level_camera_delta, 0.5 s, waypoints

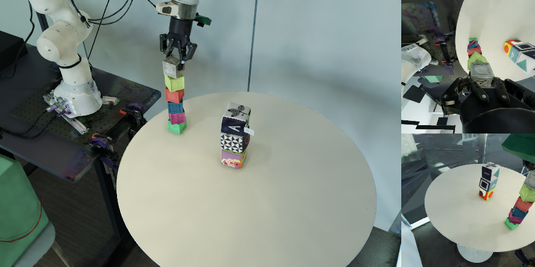R -100 804 1145, -20 93 -31, 85 0 -53, 50. Camera 1115, -1 71 71, 100 1 0

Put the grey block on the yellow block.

R499503500500499500460
